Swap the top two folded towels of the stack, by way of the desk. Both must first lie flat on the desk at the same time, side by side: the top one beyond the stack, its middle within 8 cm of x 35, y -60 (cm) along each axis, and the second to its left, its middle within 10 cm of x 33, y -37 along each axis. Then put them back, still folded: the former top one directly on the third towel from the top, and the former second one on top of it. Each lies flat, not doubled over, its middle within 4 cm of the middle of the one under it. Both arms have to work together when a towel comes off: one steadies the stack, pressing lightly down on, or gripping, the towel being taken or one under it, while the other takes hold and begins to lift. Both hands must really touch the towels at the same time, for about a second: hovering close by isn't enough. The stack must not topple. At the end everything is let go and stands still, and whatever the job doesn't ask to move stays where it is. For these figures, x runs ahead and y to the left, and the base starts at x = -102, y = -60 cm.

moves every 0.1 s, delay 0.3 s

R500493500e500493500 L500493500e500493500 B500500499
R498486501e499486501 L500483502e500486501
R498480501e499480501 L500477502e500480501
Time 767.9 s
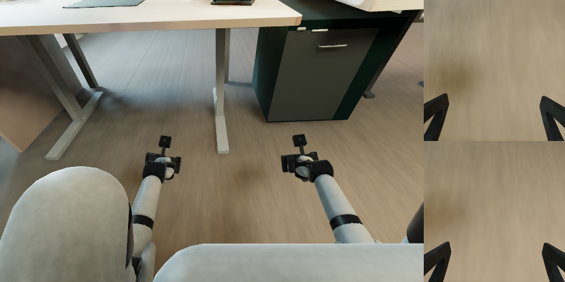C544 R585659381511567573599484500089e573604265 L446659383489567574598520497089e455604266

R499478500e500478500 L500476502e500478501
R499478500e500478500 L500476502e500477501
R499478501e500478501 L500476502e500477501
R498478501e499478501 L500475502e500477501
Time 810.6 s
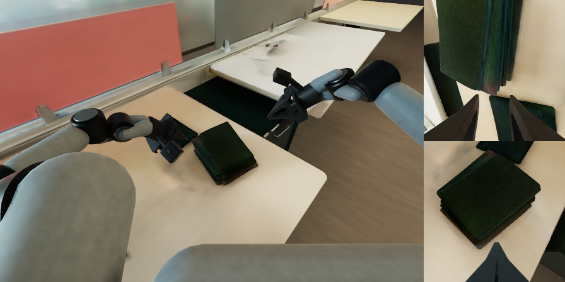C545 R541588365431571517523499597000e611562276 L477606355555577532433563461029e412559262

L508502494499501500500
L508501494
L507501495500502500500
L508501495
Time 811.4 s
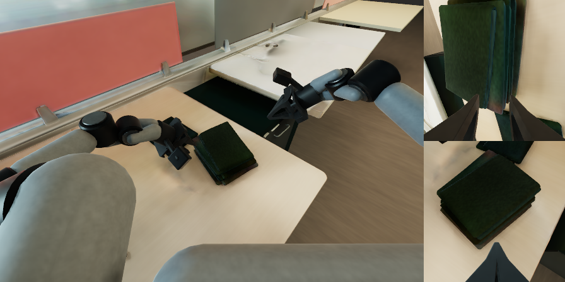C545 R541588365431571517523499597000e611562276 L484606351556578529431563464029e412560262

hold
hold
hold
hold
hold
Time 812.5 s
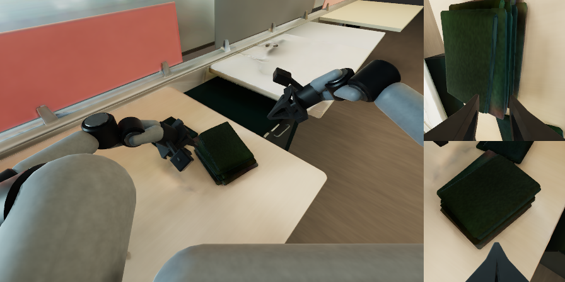C545 R541589365431571517523499597000e610563277 L485607350556578529431563464029e413561262

R477515515 L514518515500496500500
R477516515 L514515516501496500500
R478519513 L515508513
R479520513 L514501512
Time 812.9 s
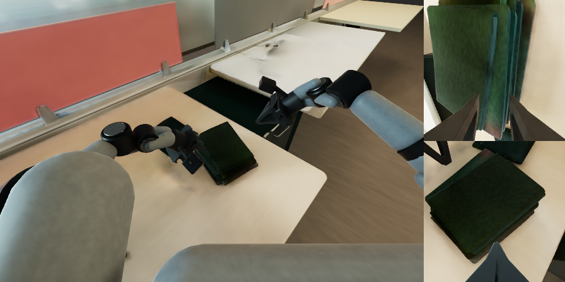C545 R533597369432571516523500597000e605567281 L490615354554578530432562460029e417570264

R482523510 L513495512
R484523508 L512496512
R490515504 L508498508
R493515502499500500500 L502498504
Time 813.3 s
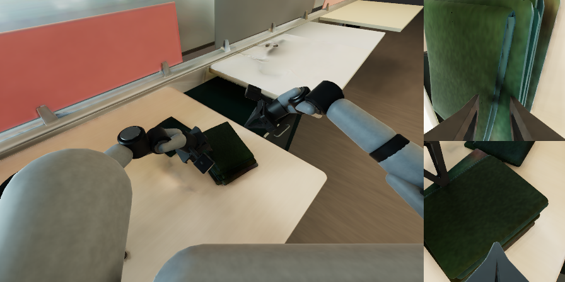C545 R526605374431571516523500597000e598571285 L496619358554578532433562459029e422576267

R495516502 L497498502
R494516501 L496498501
R494511501 L496498501
R496510500 L496498501
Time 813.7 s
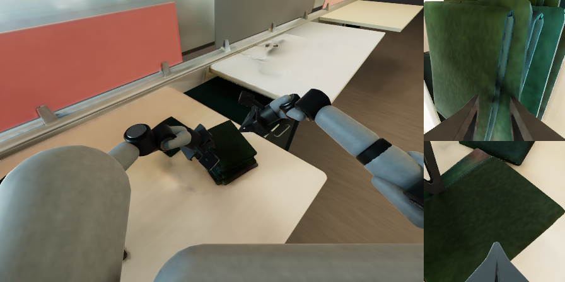C545 R522612376432571516523500597000e594573287 L499619359554578532434563459029e424577269

R498510500 L497499502
R499510500 L498501502
R498511500 L499502502
R498511499 L499504502
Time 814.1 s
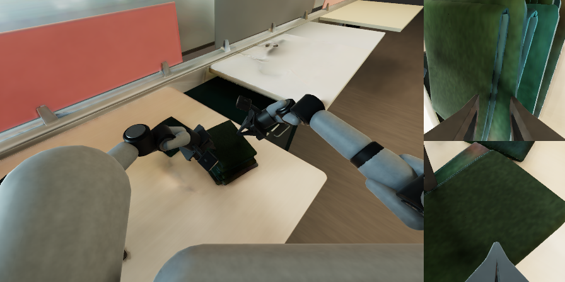C545 R521615376431571516522500597000e593575287 L498619359553579532433562459029e424577269

R498508499 L498503502
R499505499 L499502502
R499504499 L499501502
R499504499 L499500502
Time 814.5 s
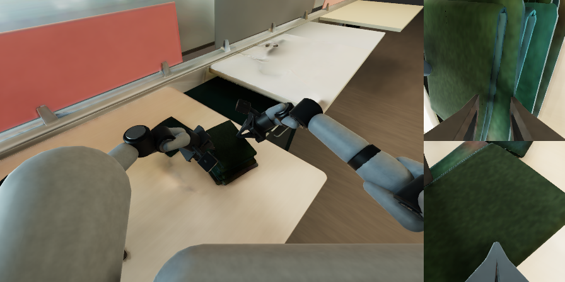C545 R521618376431571516523500597000e592576287 L498620359553578532433562459029e424577269

R499504499
R499504499
R499503499
R499503499
R499502499
hold
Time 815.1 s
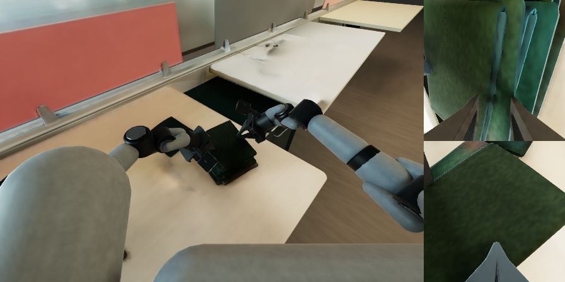C545 R521619376431571516523500597000e592576287 L497621360553578532434562459029e424577269

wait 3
L499500501
L499501502
L499502502500499500486
L499503501500499500486
L499502500500500500477
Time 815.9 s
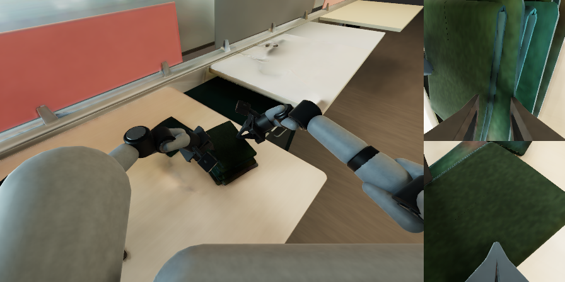C545 R521619376432571516523499597000e592576287 L497621360553578532434562459029e424577269

L498502498500500499485
L498501499500499499490
L499501499500499500490
L499500499500500500490
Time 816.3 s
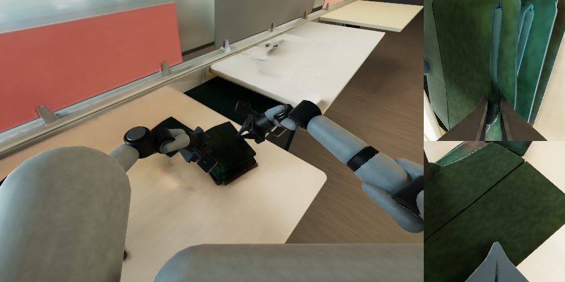C545 R521619376431571517523499597000e592576287 L497622360553578532434562459011e425578269

hold
L500497499
L499495500
R501499499 L499493500
R501497500 L499491500
R501496500 L499490499
R501495501 L500489500
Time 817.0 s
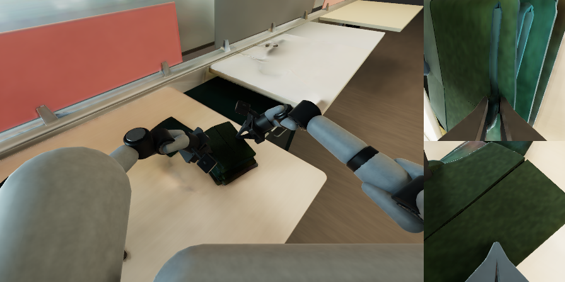C545 R520619376431571516523499597000e591576287 L497622360554578533434563459011e425578268

R510484499 L501484501
R519472497 L503480503
R518476499 L502483504
R520472502 L505479504
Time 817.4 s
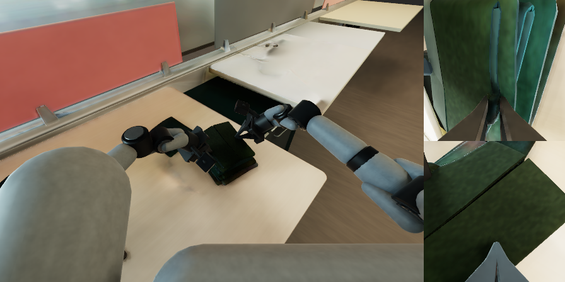C545 R520619376431571516522500598000e592576287 L497620359554578532434562459011e424577268

R521465498 L508474504
R525458497 L511467506
R528458498503501499500 L511467507
R526461494 L513468506
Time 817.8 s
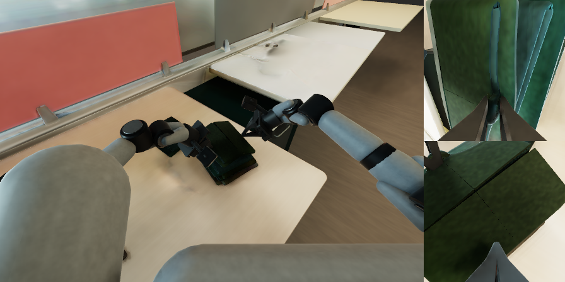C545 R525612373431571514522502598000e597573284 L498614360553578532434562458011e423575270

R525462492 L515468506
R526463492 L516468506
R525464490 L517470505
R516477494 L513480501
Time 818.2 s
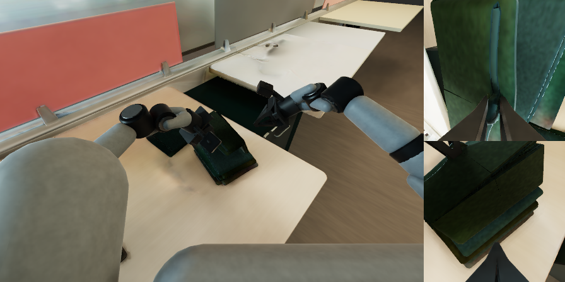C545 R534598370431570516522500597000e605567281 L500604363552578533434562458010e424572274

R507490498 L508490499
R501496500 L505498497
R500494500 L505499497
R501493501 L504499497
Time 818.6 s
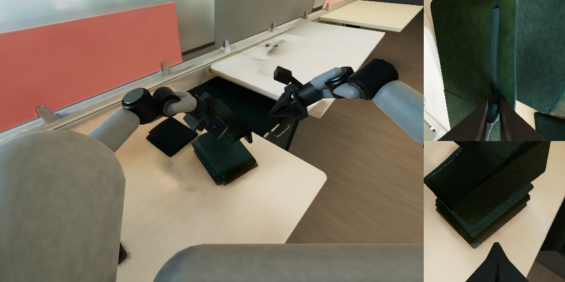C545 R542589368431571517523499597000e610562278 L503595366553578534434563459010e425570277

R500493501 L504499497
R500495501 L503499498
R500495501 L503499498
R500496501 L502498499
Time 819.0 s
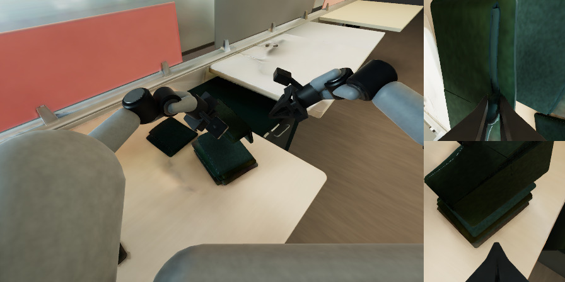C545 R542589367431571516523500597000e610562277 L504595366553578533434563459010e425570278

R500497501 L501498499
hold
hold
hold
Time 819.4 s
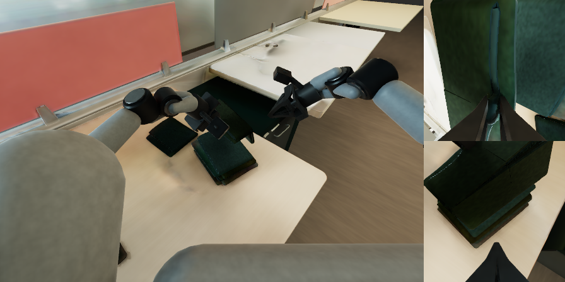C545 R542588367431571516523500597000e610562278 L505595365553578533434563459010e425570277

hold
L485500501500498500491
L470500502500496500491
L458499505500494501491
L473500502500497501491
L475500501501498500491
L469499502501496500491
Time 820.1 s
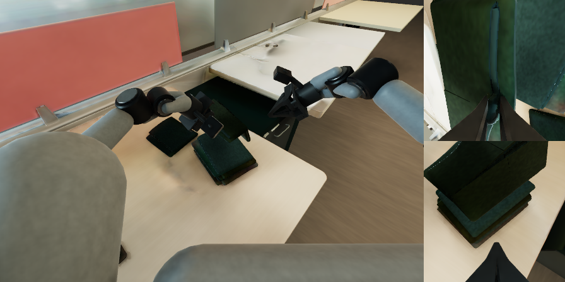C545 R542588367431571516523500597000e610562278 L498594366552578534436563456010e423568275

L458500504501494501491
L474500502
L474501501500498500491
L467500502500497500491
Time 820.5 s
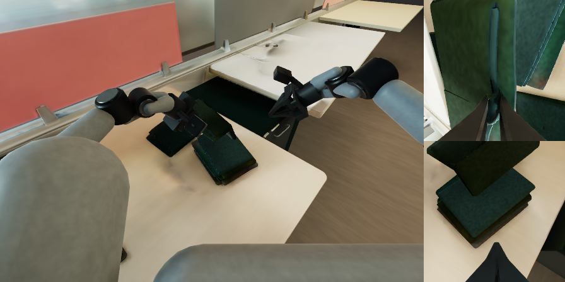C545 R542588367431571516523500597000e610562278 L487594367550578537438562452010e418565271

L456500505501494501491
L472501503500496501491
L474502501500497500491
L468500501500497500491
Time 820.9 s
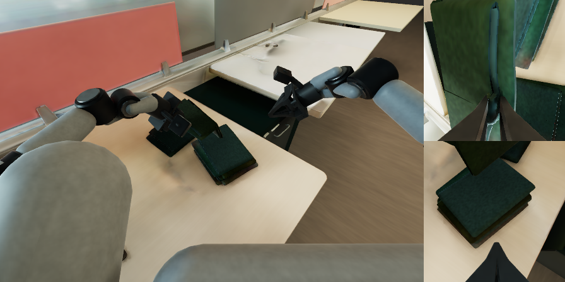C545 R542588367431571516523500597000e610562278 L476594367549578540440563450010e415561267

L457500504501495501491
L472499503501496501491
L474500501500497500491
L468500502500496500491
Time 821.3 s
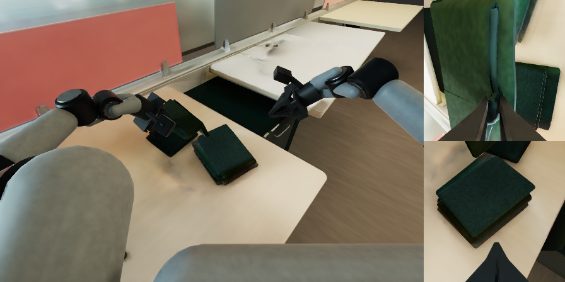C545 R542588367431571516523500597000e610562278 L464595368546578542443562447010e412557264

L457500504501495501491
L473499502501497500491
L475500501501497500491
L469500502501496500491
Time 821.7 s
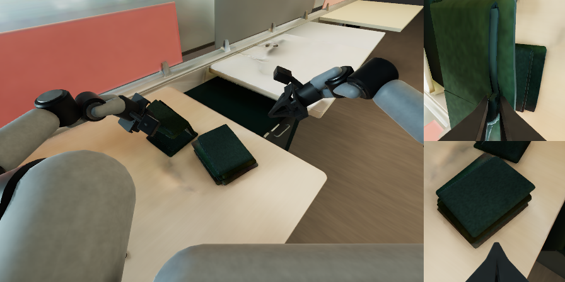C545 R542588367431571516523500597000e610562278 L453595369544578544446562443010e410554262

L458501503501495501491
L473500502500497500491
L476502502501497500491
L470504502501497500491
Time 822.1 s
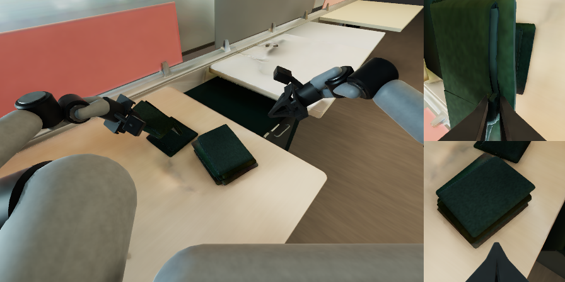C545 R542588367431571516523500597000e610562278 L441596370541578547449562441010e409552261

L460505503501495500491
L474502503501497500491
L479502504502497500491
L473506504502497500491
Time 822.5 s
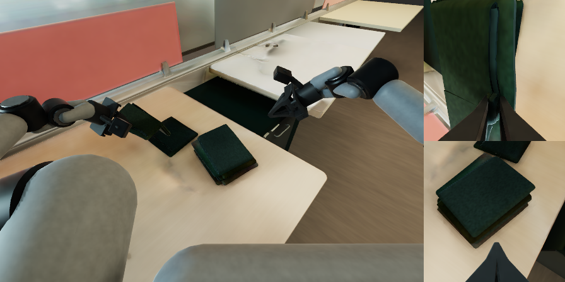C545 R542588367431571516523500597000e610562278 L430599370539579548452561437010e409552261

L462513503501495500491
L478507502
L483507503501498500491
L477511503501497500491
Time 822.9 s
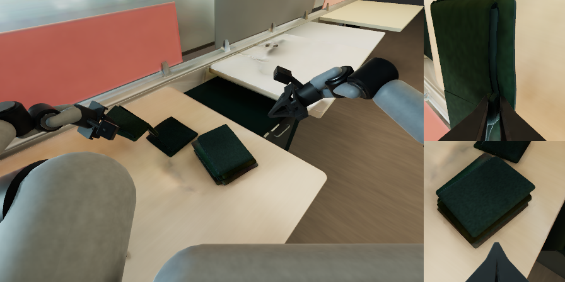C545 R542588367431571516523500597000e610562278 L418602371536579550455562435010e410554262

L466517503501495500491
L482511501
L494512496
L496517490
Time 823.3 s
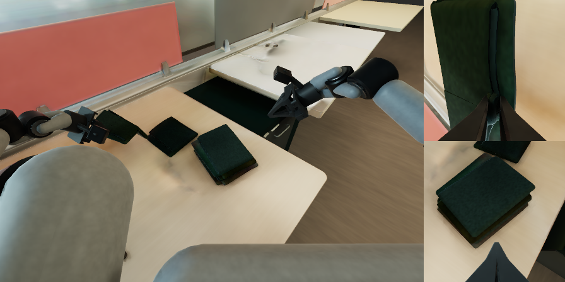C545 R542588367431571516523500597000e610562278 L408607371532579552459561433010e412557265

L490524480
L486524475
L484521474
L484518476
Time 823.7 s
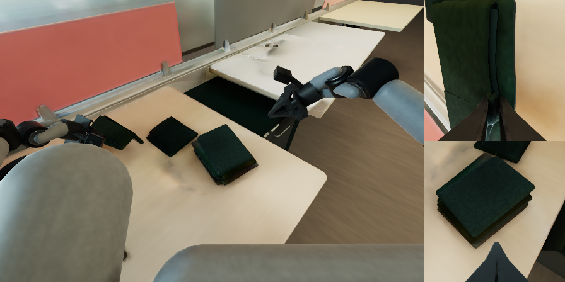C545 R542588367431571516523500597000e610562278 L404614369532578554460563434010e413560266

L486518479
L488518482
L491513487
L493513490
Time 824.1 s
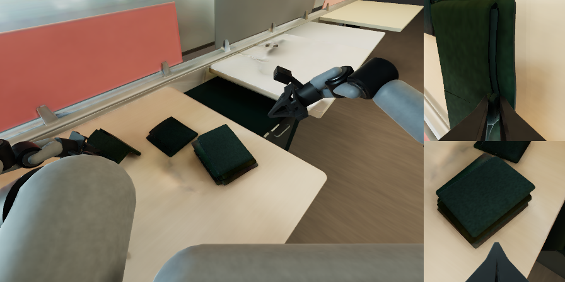C545 R542588367431571516523500597000e610562278 L400622361533578554460563434010e413563262

L495514491
L496513492
L498507495
L498505497
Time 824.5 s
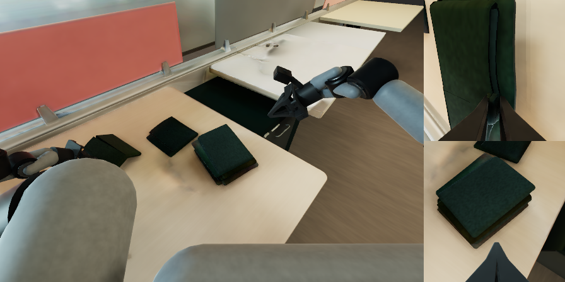C545 R542588367431571516523500597000e610562278 L396627357532578554459562433010e413564261

L499506497
L498506498
L500502499
L501498500500500499514
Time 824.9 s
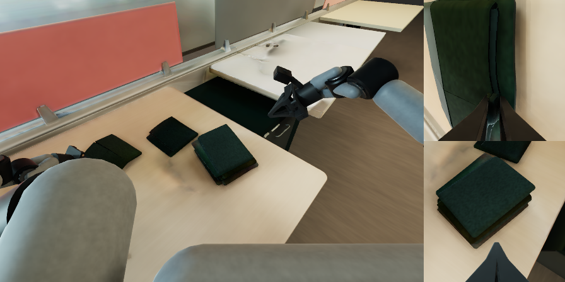C545 R542588367431571516523500597000e610562278 L396632355532578553459562433010e414566261

L501496500500500499506
L500495500500500500519
L500495500500501501513
L499497499500501501509
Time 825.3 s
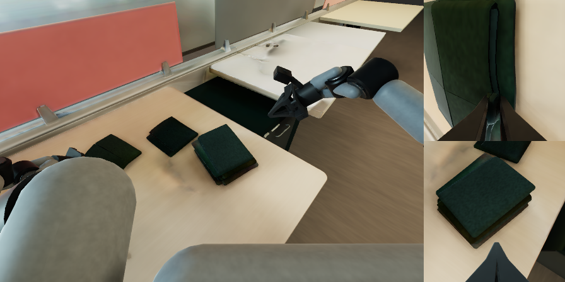C545 R542588367431571516523500597000e610562278 L395633355532578554460563433014e414567262

L497499498
L498499499
L498498499
L498498499
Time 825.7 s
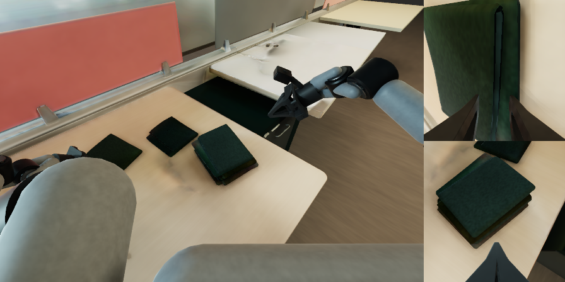C545 R542588367431571516523500597000e610562278 L397631355533578554460563434029e414566261

L498498499
L499499499
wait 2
L497492496
L495486491
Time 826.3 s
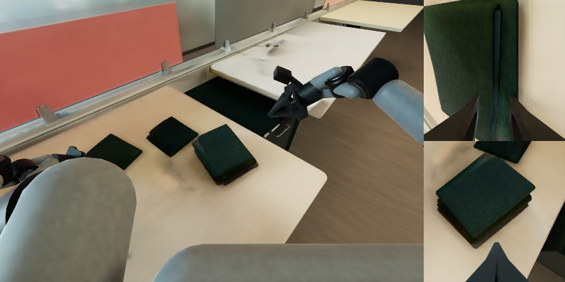C545 R542588367431571516523500597000e610562278 L396632355533578553459563433029e414566261

L492484487
L491487486
L506483493
L522476501498500501500
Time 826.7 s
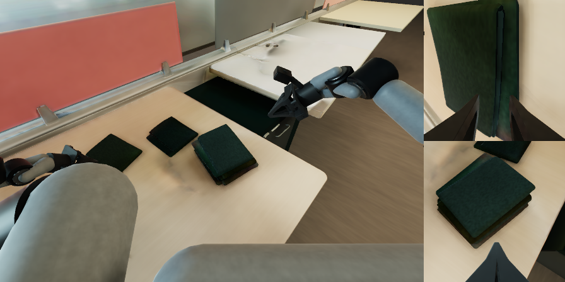C545 R542588367431571516523500597000e610562278 L395627353533577554459564434029e412564258

L532485508497503501505
L530500511495503502505
L526505513496502501500
L528498518499502500500
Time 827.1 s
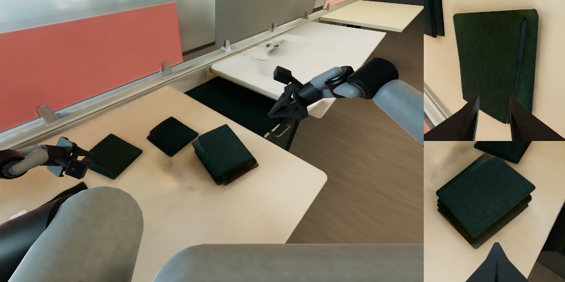C545 R542588367431571516523500597000e610562278 L399617353533577554459564435030e409560252

L528494523500502501500
L528497520
L529499520499502500500
L530500522498502501500
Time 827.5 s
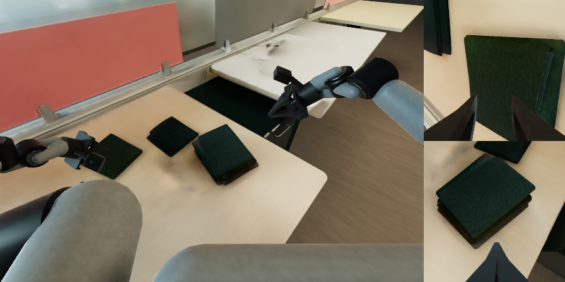C545 R542588367431571516523500597000e610562278 L410619358533580549455559433033e409558254

L529500521499503500500
L529500521500502500500
L527503519499502501500
L527506517
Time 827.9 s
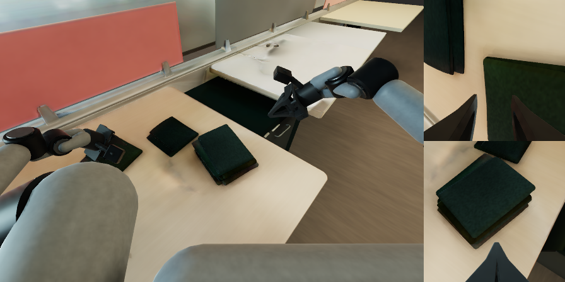C545 R542588367431571516523500597000e610562278 L421619365534582546452557433033e412561260

L517502512
L512503509499500500500
L512506507498501501500
L514506508
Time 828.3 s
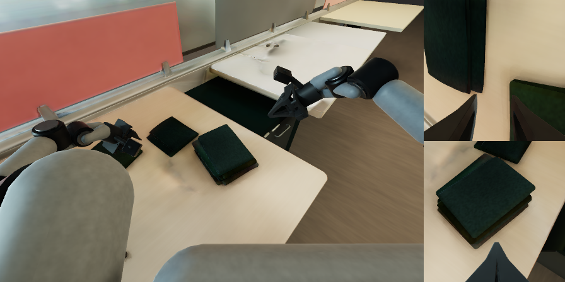C545 R542588367431571516523500597000e610562278 L432620372535582545450557435033e415565265

L512505507
L508504506499500500500
L507505504
L507504504
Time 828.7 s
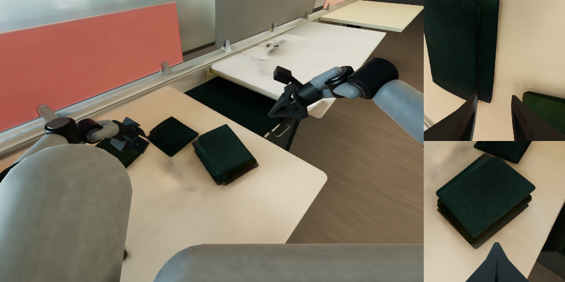C545 R542588367431571516523500597000e610562278 L436621375535583544448556435033e417567268

L508504503499501500500
L508505503
L506504502
L504503501
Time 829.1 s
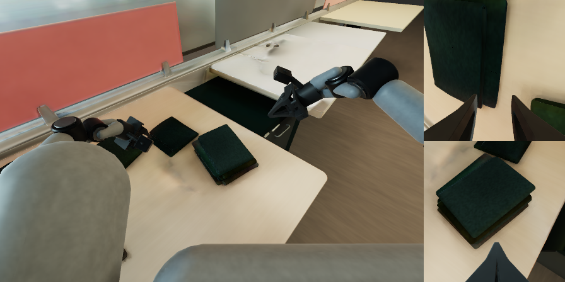C545 R542588367431571516523500597000e610562278 L438622376535583543448556435033e419568270

L501503500
L501503499
L501503499
L502502499
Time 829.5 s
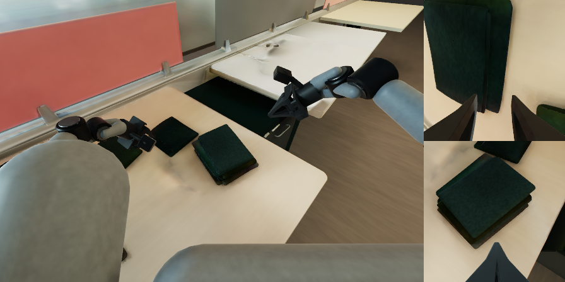C545 R542588367431571516523500597000e610562278 L440623377535583543448556435033e420569271

hold
hold
hold
hold
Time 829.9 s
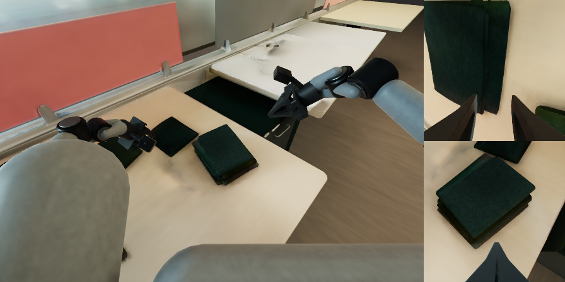C545 R542588367431571516523500597000e610562278 L440623377535583542448555435033e420569272

L504505507499501501500
L509509514
L515509518
L518507519501503499500
L513509514
L511510509
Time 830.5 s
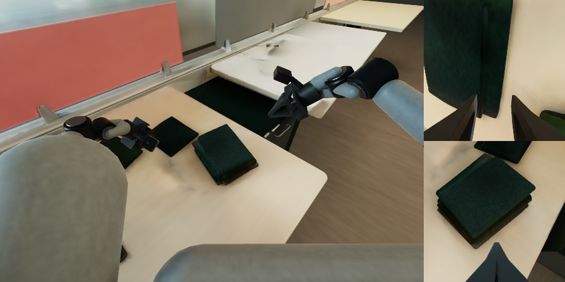C545 R542588367431571516523500597000e610562278 L441627380533585541447553434033e423570275

L506509503
L503508500
L502502500501501499494
L502499500501501499494
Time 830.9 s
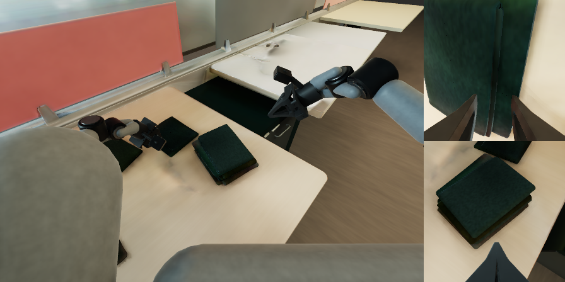C545 R542588367431571516523500597000e610562278 L445631385534585541446553435033e429571281

L502499500
hold
hold
L501498500
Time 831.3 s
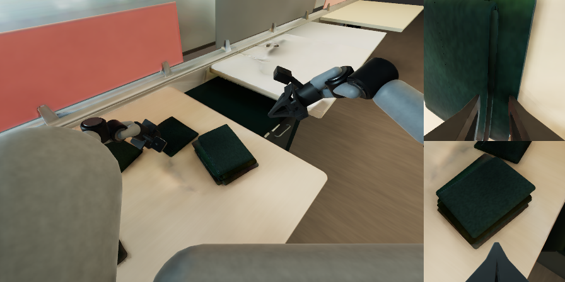C545 R542588367431571516523500597000e610562278 L445633385534584541446553435027e430572282

L501498501500500500491
L501498502500500500491
L502498502500500500486
L502499502500500500492
